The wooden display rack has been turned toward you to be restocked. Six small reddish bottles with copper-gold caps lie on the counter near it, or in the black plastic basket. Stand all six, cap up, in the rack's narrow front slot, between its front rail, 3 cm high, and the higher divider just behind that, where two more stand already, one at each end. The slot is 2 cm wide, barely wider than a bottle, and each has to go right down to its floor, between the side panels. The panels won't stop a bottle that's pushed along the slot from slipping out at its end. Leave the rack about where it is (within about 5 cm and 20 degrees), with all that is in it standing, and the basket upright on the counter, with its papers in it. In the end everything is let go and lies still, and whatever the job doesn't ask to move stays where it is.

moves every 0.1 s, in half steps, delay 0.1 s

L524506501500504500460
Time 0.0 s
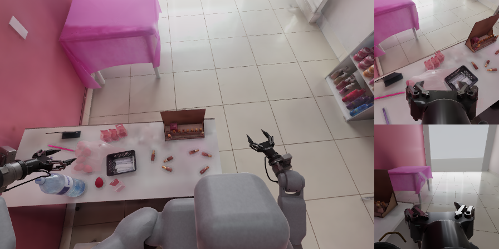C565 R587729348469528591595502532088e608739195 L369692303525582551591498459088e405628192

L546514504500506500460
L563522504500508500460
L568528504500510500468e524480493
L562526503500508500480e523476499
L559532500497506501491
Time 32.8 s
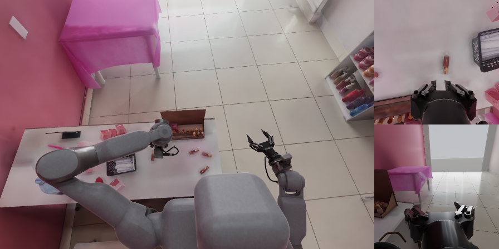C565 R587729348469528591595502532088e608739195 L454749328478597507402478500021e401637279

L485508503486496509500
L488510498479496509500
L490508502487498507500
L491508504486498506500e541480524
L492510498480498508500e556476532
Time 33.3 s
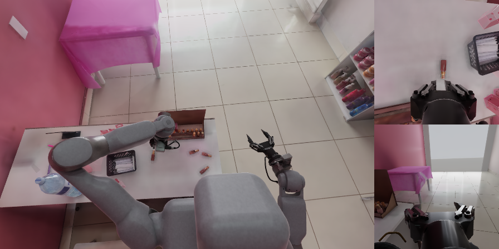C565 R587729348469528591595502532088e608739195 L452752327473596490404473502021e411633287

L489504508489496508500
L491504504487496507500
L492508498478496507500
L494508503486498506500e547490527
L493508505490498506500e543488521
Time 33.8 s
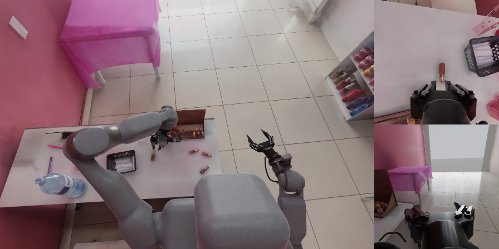C565 R587729348469528591595502532088e608739195 L451754327469592478405469503021e420631293

L493504501488498505500
L494504503492498502500
L496502503
Le512492502
Le512492502
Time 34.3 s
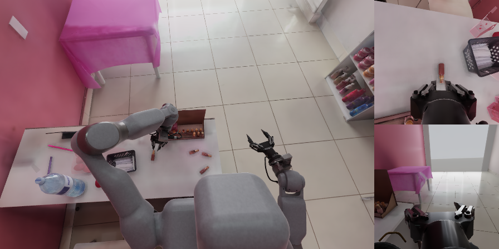C565 R587729348469528591595502532088e608739195 L450755327468590472406467504021e425630297

L498498504
hold
hold
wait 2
L494508499
L487516495
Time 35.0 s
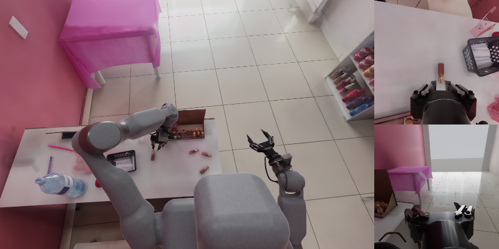C565 R587729348469528591595502532088e608739195 L449756327467590473406467504021e426630297

L484524492
L488528489
L491526491
L493522492
L496512495499500502479
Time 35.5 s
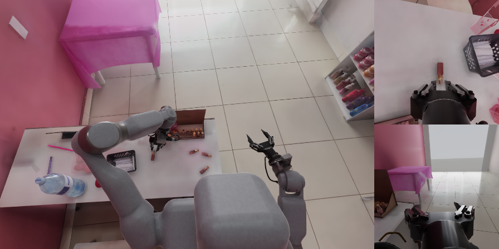C565 R587729348469528591595502532088e608739195 L447760326467590473406467504021e424633298

L498506495499500502479
L499502497500500500487
L497502496500500500487
L497502496500500500487
L504490500
L510476503
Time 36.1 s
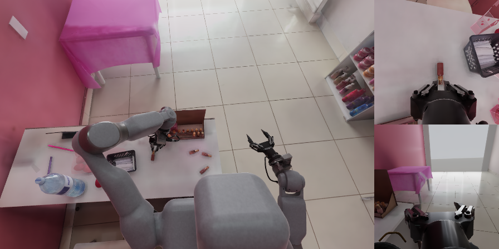C565 R587729348469528591595502532088e608739195 L447761326467590472406467504014e424632297

L508464506
L505460507
L503474506
L502490505
hold
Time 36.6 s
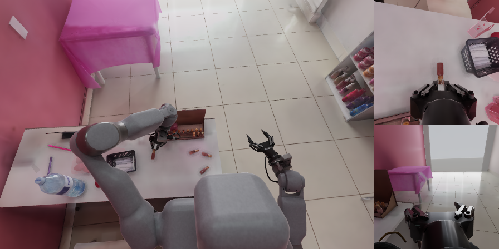C565 R587729348469528591595502532088e608739195 L448754326467590472406467504014e423628293

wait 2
L509476505508506493490
L517454507516510486490
L537448506522514480490
L553454508526518477490
L563462509526520477490
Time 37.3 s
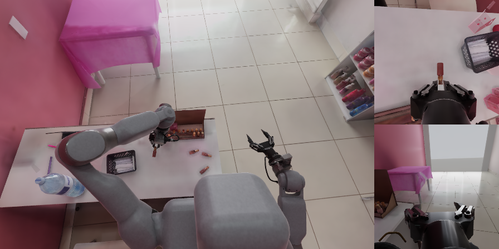C565 R587729348469528591595502532088e608739195 L455745329476596489403477509014e416626286

L568468509526520477490
L572476509527520478490e444528468
L572480509527520478490e448536475
L575486508527522478490
L574490510527520478490
